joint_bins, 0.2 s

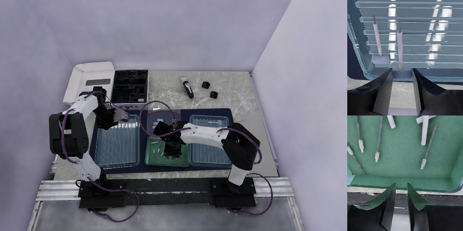R joints 60 101 66 -47 3 67, 139 -12 55, 12 9 -99, -11 -99 -10, 19. L joints 0 100 67 -55 11 87, 310 318 60, 4 -19 -98, -100 -9 -2, 31. Camera -177 2 965, 52 -3 -86, -2 -100 3

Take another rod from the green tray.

129 128 129 130 125 127 59 128 128 128 128 128 128 0
